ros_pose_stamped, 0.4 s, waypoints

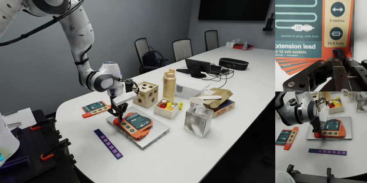R 548 26 61, 6 -7 -100, -100 3 -6, 7. Camera 123 -661 629, 57 69 -44, 77 -64 -2
pose: {position: {x: 0.5483, y: 0.0262, z: 0.0613}, orientation: {x: 0.693, y: -0.719, z: 0.047, w: 0.002}}
gripper: {position: 0.0069}

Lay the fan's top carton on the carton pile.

pose: {position: {x: 0.5501, y: 0.0543, z: 0.0605}, orientation: {x: 0.695, y: -0.718, z: 0.014, w: -0.028}}
gripper: {position: 0.0677}
